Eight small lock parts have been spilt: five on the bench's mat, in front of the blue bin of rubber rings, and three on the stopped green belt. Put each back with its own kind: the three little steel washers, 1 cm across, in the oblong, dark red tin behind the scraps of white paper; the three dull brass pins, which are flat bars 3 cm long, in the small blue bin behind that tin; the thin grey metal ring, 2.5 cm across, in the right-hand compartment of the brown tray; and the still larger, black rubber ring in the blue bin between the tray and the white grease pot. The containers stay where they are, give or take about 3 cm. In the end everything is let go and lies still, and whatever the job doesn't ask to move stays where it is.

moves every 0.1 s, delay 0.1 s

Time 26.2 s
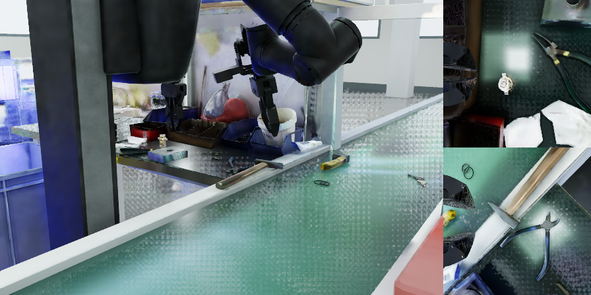C513 R541557546525596512481493598035e551500457 L458573637500600500421500561009e394469614

R505496495e501497495
R501499498
hold
hold
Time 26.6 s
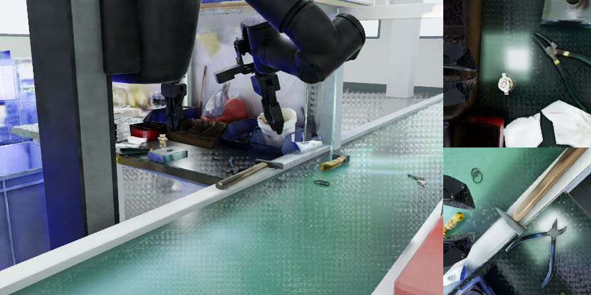C513 R543556544528595513479493598035e552498454 L458573637500600500421500561009e394469614

hold
R503502499499499500500e501499499
R510507498498497499500e502498498
R520515496496496498500e503496496
R528522491494495498500e504494494
R534527487493493499500e505492492
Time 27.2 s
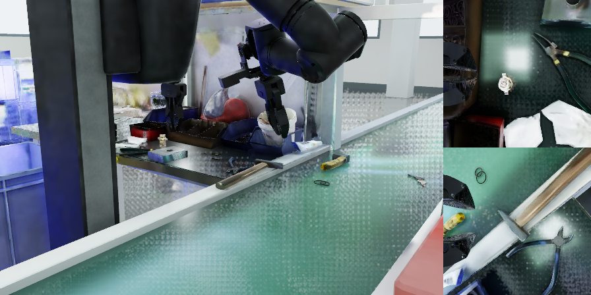C513 R547560543528595511473497596035e552497453 L458573637500600500421500561009e394469614

R538530482492492501500e505490490
R539530477492493504500e505489490
R537528473492494506500e506489490
R534524470493494507500e506488490
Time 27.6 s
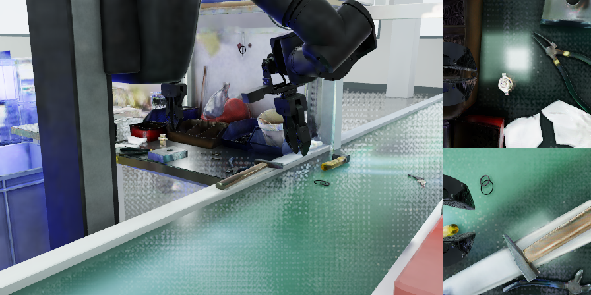C513 R560572535523597504460505592035e554493449 L458573637500600500421500561009e394469614

R529519469495495509500e505488490
R524514469496497510500e505488490
R519509472498498510500e504489492
R513504477499498509500e503491493
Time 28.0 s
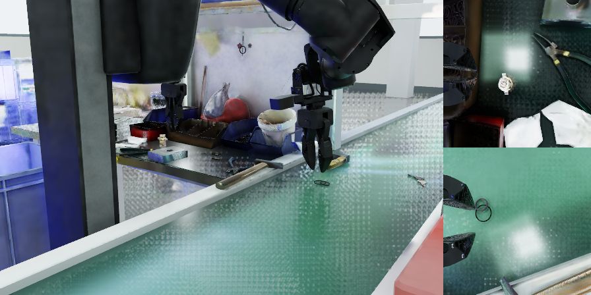C513 R569579523509600500452504587035e556489446 L458573637500600500421500561009e394469614

R510501482499500507500e503493495
R506500490500500504500e502496497
R504501496e501498499
R501501498
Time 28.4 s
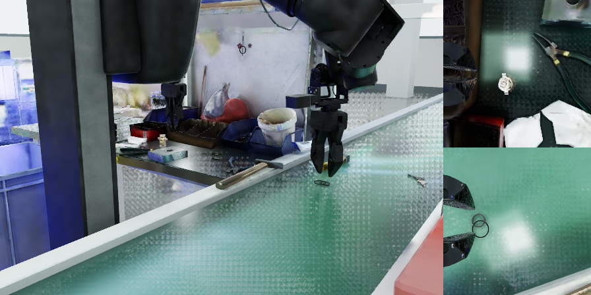C513 R572579517500600500450500587035e557486444 L458573637500600500421500561009e394469614

hold
hold
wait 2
L492497507502497501491e494497500
L473490524506489502492e479488497
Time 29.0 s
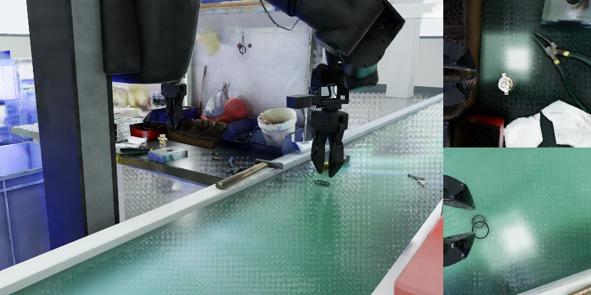C513 R572579517500600500450500587035e557486444 L458572638500600501421500561009e393468614

L449482539511481504492e463479493
L433478542512476505492e454475488
L434479531510477504491e456478485
L453486517506484503491e470486487
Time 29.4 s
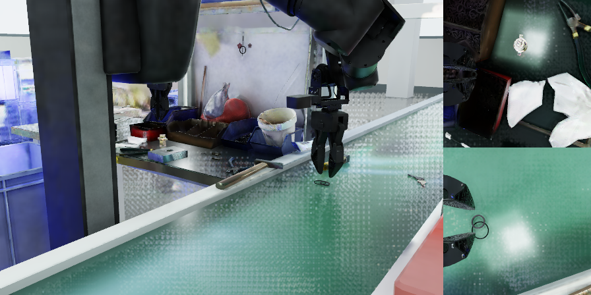C513 R572579517500600500450500587035e557486444 L439565653494599514407489536009e381462612

L479495504502493501491e487494494
L497499499
L501500498
hold
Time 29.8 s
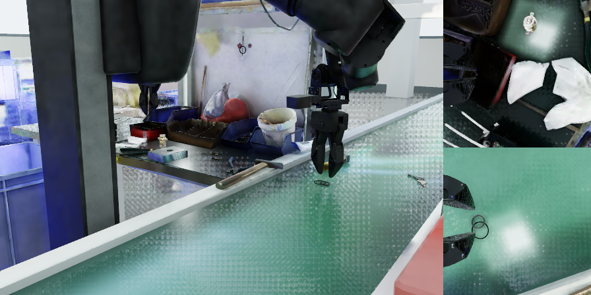C513 R572579517500600500450500587035e557486444 L431562656491598517404487525009e374459609

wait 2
R500503500500498500500 L499506499
R499507500500496500500 L499510500
R499508501500496500500 L499514500
R500507502500496500500 L499514501
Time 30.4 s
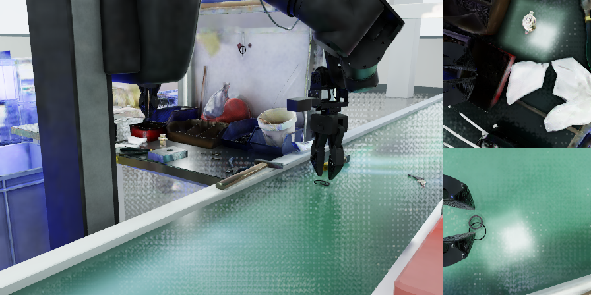C513 R572581516501600500447500585035e557486444 L431565656491598517404487525009e375459610

R500506501500496500500 L499514500
R500506501 L499514500
R500505501 L499514500
R500504502 L498514500
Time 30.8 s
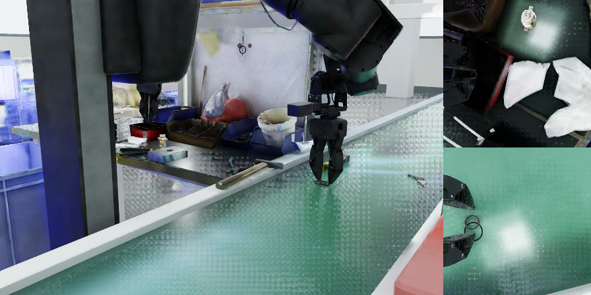C513 R571584516501600500444501583035e557488446 L430570657491598517404487525009e376461610

R501503502 L498514500
R501502502 L499514500
L499514501
L499514501
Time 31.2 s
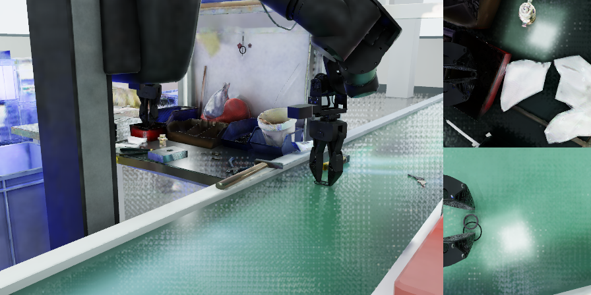C513 R571585517501600500444501583035e557488446 L430575657491598517404487525009e378462611

R500500501500499500496 L499509500500500501514
L500504499500501501510
R500501500500500500489 L500501499500501500507
R500501500500500500491
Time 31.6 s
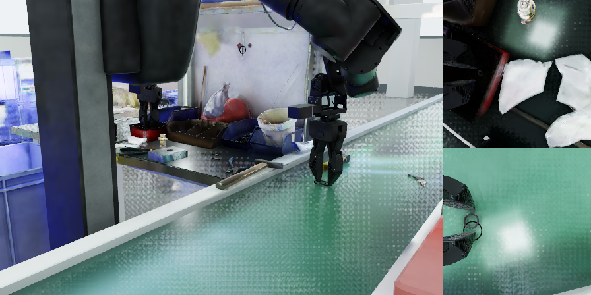C513 R571585517500600500443500582033e557488447 L430577658491598517404487526017e380464611

R501500499500500500486
R501500498500500500489
R501500498500500500476
R500500498499500500477
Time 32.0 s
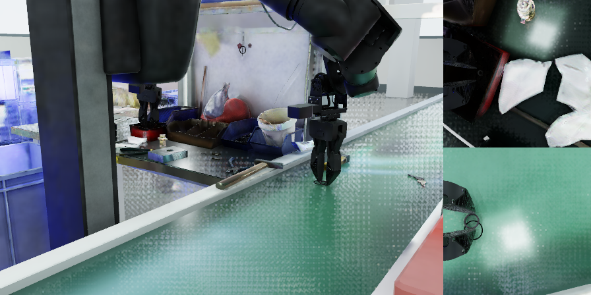C513 R571585517500600501443500582024e557488447 L430577657491598517404487526017e379464611

R500496499499500500477 L500496499
R500491500500500500477 L501492499
R500488501 L501489501
R500487502 L502488501
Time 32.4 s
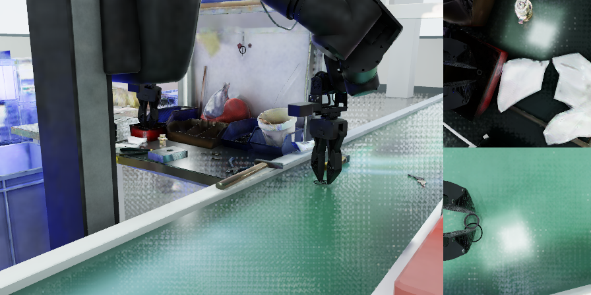C513 R572583516500600499443501582024e557487446 L430576657491598517404487526017e379463611

R499487502 L501488501
R499487503 L502488501
R499487503 L502487501
R500487502 L502487501
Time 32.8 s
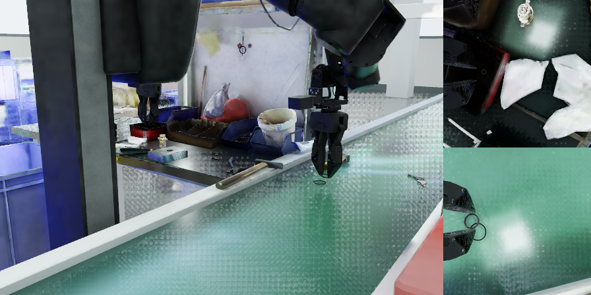C513 R572579516500600499443501582024e558485445 L430572656491598517404487526017e377461610

R500487502 L502488501
R500487502 L502488501
R499487503 L502488501
R499487502 L501488501
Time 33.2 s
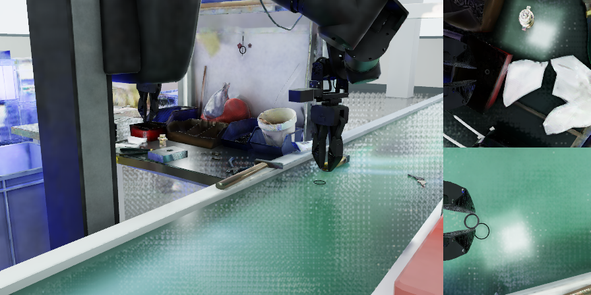C513 R572575516500600499443501582024e559483444 L430568656491598517404487526017e376460610

R499487502 L501487501500499500525
R500487502 L502486501500499500525
R500491503 L503491501500500499519
R500495503 L501496501500500499507
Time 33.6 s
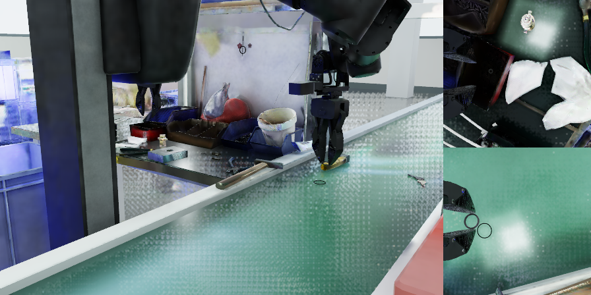C513 R572571516500600499443501582024e560481443 L430563656491598516404486526037e375459610

R499497503 L500498501
R499497503 L501498501
R499497503 L501498501
R500498502 L501498501
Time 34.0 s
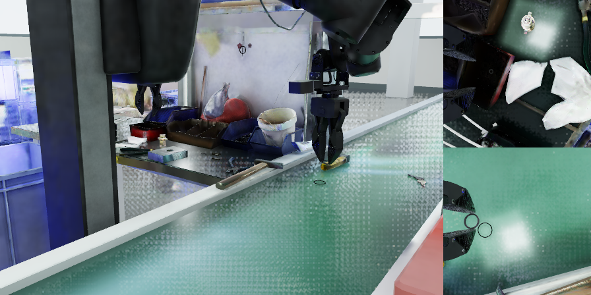C513 R571570516500600500443501582024e560481443 L430563656491598516404487526041e374459610

hold
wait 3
L506503498501502501500e504503502
L523509490500506502500e515510506
L548519475499511503500e530521511
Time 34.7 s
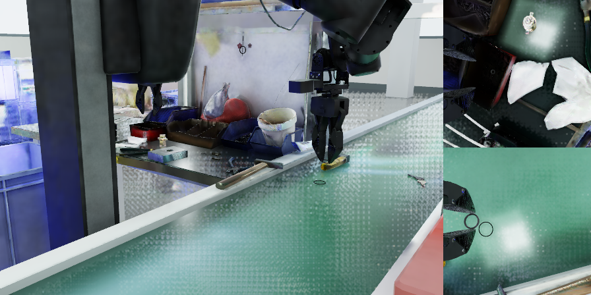C513 R571570517500600500443500582024e560481443 L432563656490598517405486527041e376460610

L571527458498514503500e543534511
L588533437497516501500e551546506
L597534416495516499500e555555497
L596530400492514496500e555561485
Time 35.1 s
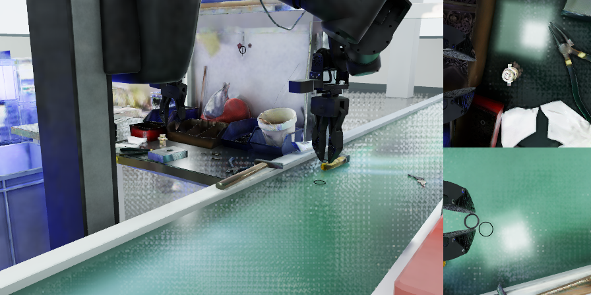C513 R571570517500600500443500582024e560481443 L459573637489598518412482544041e392473611

L589522392490511494500e551561474
L576512394489506494500e544556466
L561503404489503494500e536548463
L544498425491501495500e525536467
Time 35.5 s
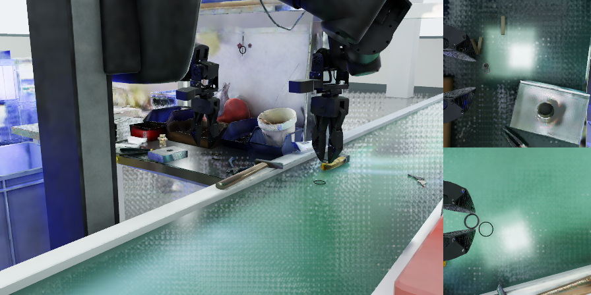C513 R571570517500600500443500582024e560481443 L490580596497600507418493557041e411495602

L526498454494500497500e515521478
L511499481497500499500e506509490
L502500496
hold
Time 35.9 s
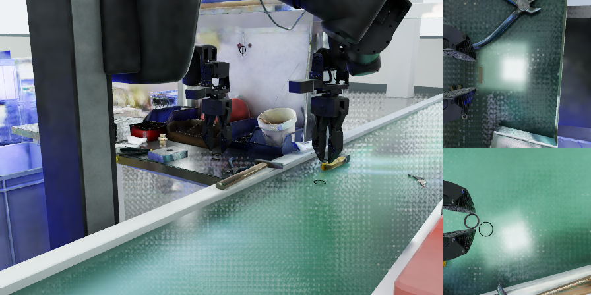C513 R571570517500600500443500582024e560481443 L499579580500600500418500558041e416503594

L500501498
L500501499
L500501498
hold
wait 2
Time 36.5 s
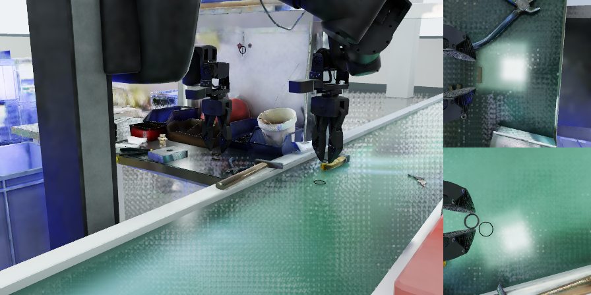C513 R571570517500600500443500582024e560481443 L498579580500600500418500558041e416504593

hold
L499505500
L498509500
L497507500
L497506500
L498508500
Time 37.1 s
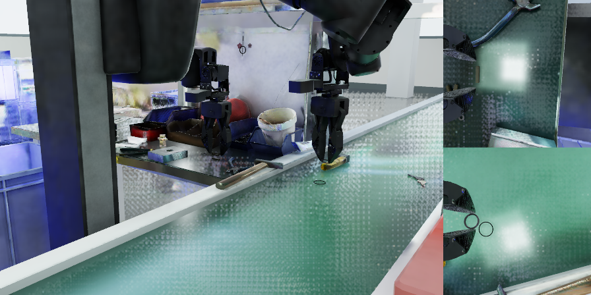C513 R571570517500600500443500582024e560481443 L498582580500600500418500557041e416504593

L498508500
L498507500e499496504
L500506499e500496505
L498504502
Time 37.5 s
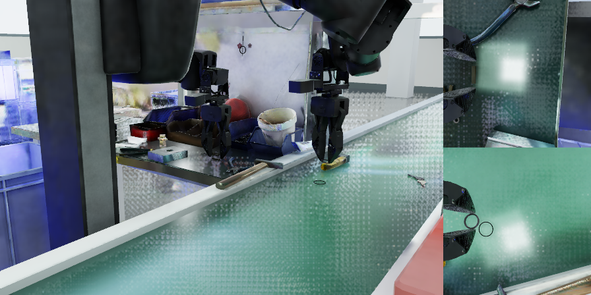C513 R571570517500600500443500582024e560481443 L498584579500600500418500558041e416504593

L498503502
L499502502
L499501501
L500501501500499500460
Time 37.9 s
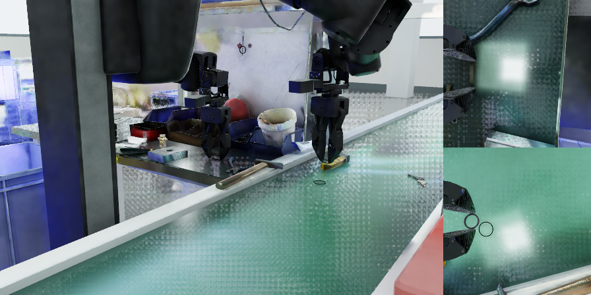C513 R571570517500600500443500582024e560481443 L498585579500600500418500558041e417503594

L500500501500499500460
L498501502500500500468
L498501502500500500472
L498501502500500500472
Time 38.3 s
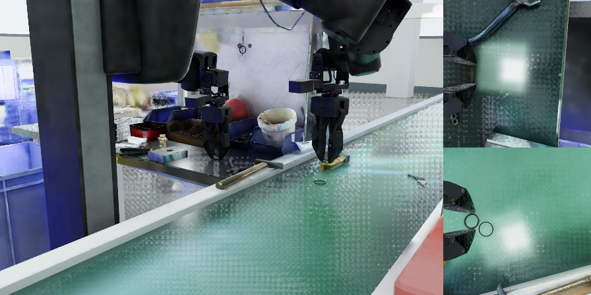C513 R571570517500600500443500582024e560481443 L498585579500600499418501557029e417503594

L498501501500500500472
L498498501
L498494501
L500491499
L504489498
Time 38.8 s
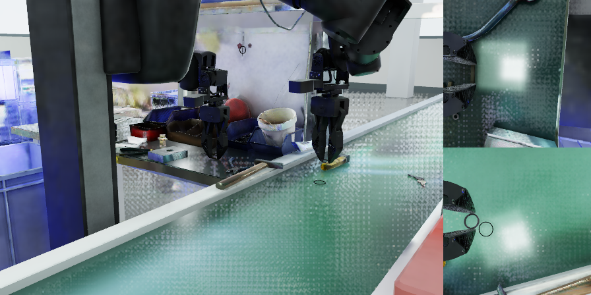C513 R571570517500600500443500582024e560481443 L497585580499600500418499557029e416503594

L504488499
L504488500e501493507
L504492499e501494506
L503496499
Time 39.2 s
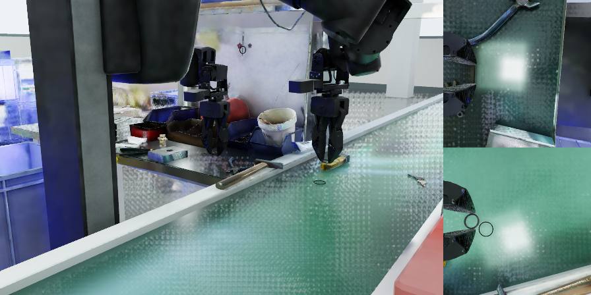C513 R571570517500600500443500582024e560481443 L497581580499600500418500557029e415502596

L502498498
L503498498
L503498498
L503498498
L502498499
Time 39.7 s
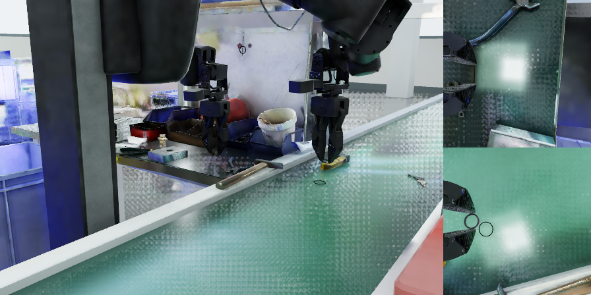C513 R571570517500600500443500582024e560481443 L497581580500600500418500557029e415501596

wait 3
L497500506500497501490e497499501
L486500522499490502490e486495506
L469500545498481502490e470488512
L453497568498472503490e456480516
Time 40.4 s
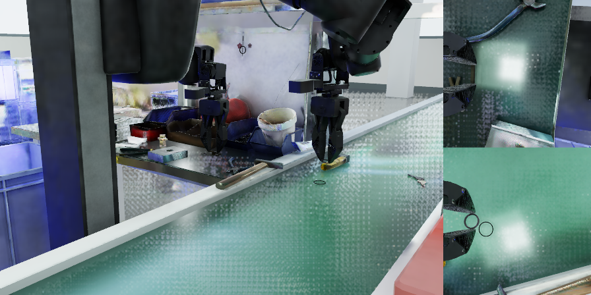C513 R571570517500600500443500582024e560481443 L494580585499600497413501549029e412499598

L440491583499466503490e447472516
L431483592501462502490e442466514
L424474595503461501490e441460510
L421466591504462500490e444457504
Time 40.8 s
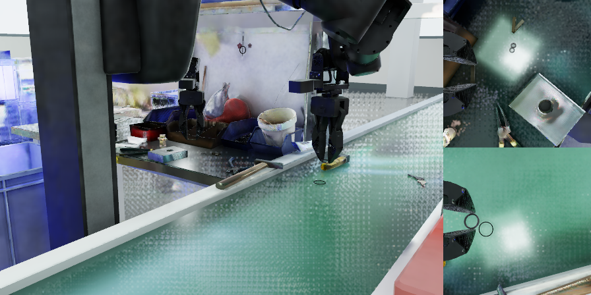C513 R571570517500600500443500582024e560481443 L472575617499600494400499502029e392488604

L423462582506465500490e451457500
L431461569507470500490e459461496
L445466551506478500490e470469495
L466478531504487500490e482481496
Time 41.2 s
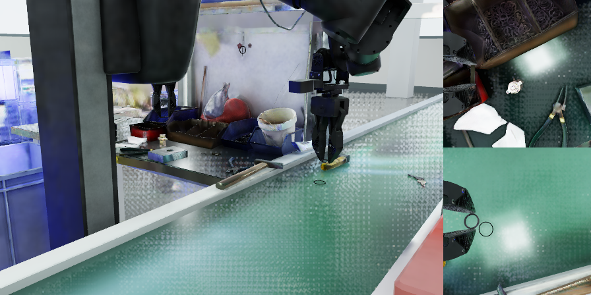C513 R571570517500600500443500582024e560481443 L445561649501600501410501457029e374473605

L485491512502495500490e493492498
L496498502
L498500500
L498501500
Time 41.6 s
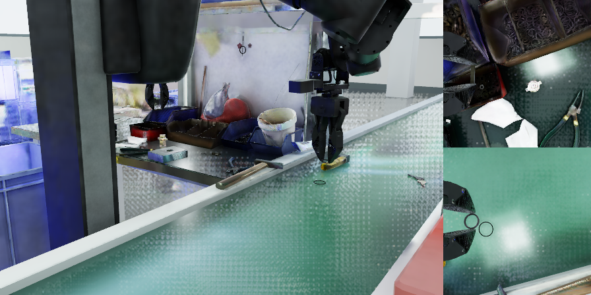C513 R571570517500600500443500582024e560481443 L440557654501600504413503450029e370469604

L498501500
L498501500
L498500500
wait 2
L505509514502495499490e508506503
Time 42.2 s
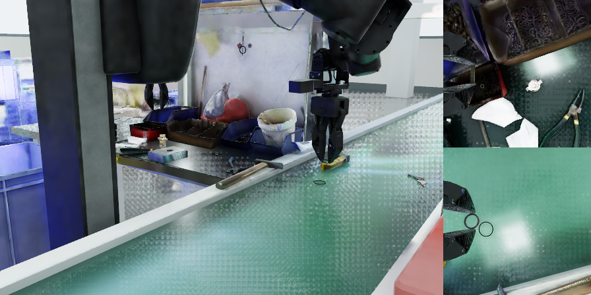C513 R571570517500600500443500582024e560481443 L440557654501600504413503450029e371470605

L514526547509485496490e525516510
L518535572516479496490e540522514
L512527560514484499490e536517512
L507511527507493500490e519507506
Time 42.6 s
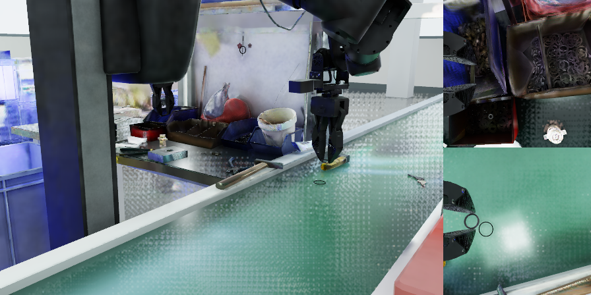C513 R571570517500600500443500582024e560481443 L445566674504598520426516435029e379474607

L502502507
hold
hold
hold
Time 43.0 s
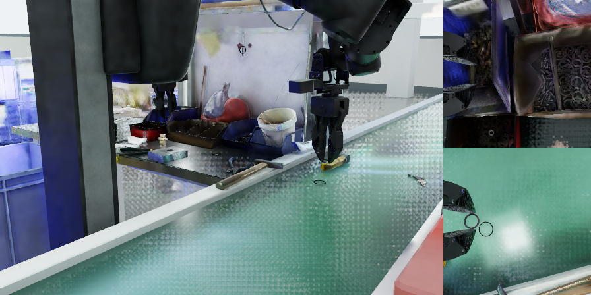C513 R571570517500600500443500582024e560481443 L446568678503597524429519432029e383476608

R495501505501501501490e500502501
R482501519504504504490e498507505
R463501538507507509490e497514511
R447498554509509514490e495519517
R436493563510510516490e494522522
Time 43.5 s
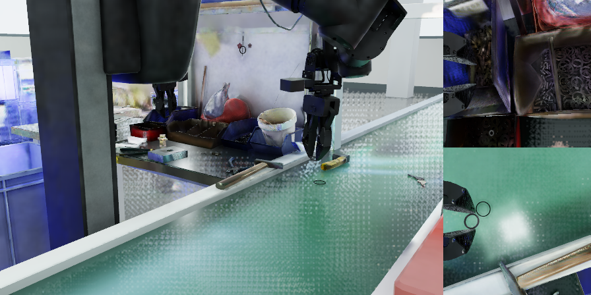C513 R563570528493599507451490586024e559484446 L446568678503597524429519433029e383476608

R429487566510511517490e493523525
R424483563508511519490e492523528
R425479557506509519490e492521530
R430478548504507517490e492517530
